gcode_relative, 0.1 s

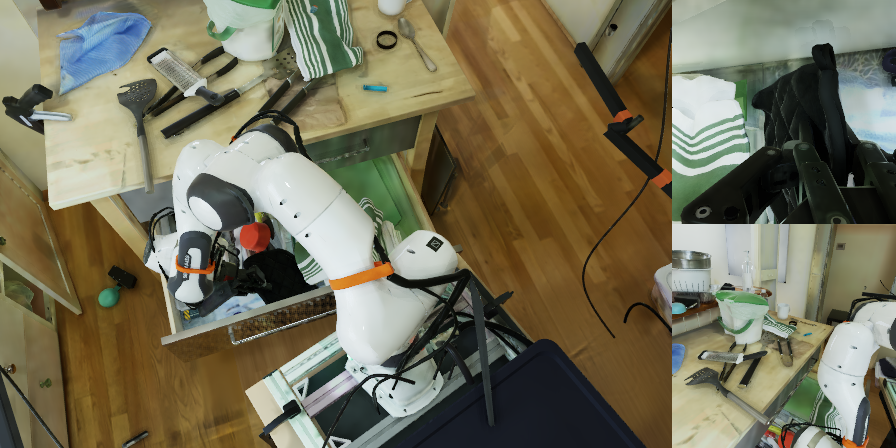R 332 135 -320, -42 -58 -70, 19 69 -69, 24. Camera -179 247 1040, 37 -25 -89, -55 -83 0

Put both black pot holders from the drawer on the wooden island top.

G91 G1 X2.1 Y1.3 Z17.5 A0.0 B0.0 C0.0 S0.0
